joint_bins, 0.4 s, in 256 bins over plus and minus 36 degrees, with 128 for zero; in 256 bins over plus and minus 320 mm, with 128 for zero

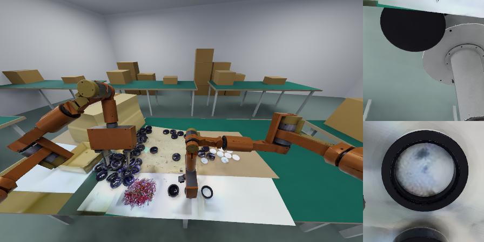R joints 26 77 9 -83 75 93 -3, 624 -43 74, -1 0 -100, 100 0 -1, 57. L joints -34 59 -34 -93 -108 122 -90, 632 262 265, -35 0 -94, 3 -100 -1, 76. Base. Camera 366 1 635, 84 -1 -54, -1 -100 0

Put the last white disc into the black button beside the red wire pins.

131 128 130 128 130 129 127 172 128 128 128 128 128 128 128 230 128 128 128
